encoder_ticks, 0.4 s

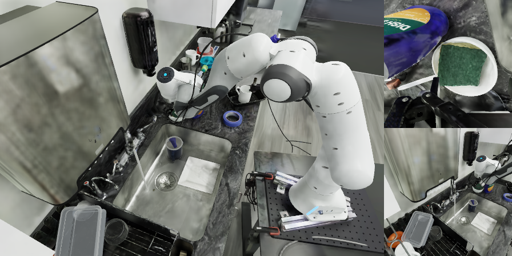R joints -15 35 -11 -100 -31 142 31, 619 -365 108, 1 -46 -89, 54 75 -38, 86. Camera 422 471 867, 9 -68 -73, -99 -14 0
1876,2442,1919,912,1699,3660,2395,86

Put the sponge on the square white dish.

1850,2480,1934,973,1735,3647,2363,86
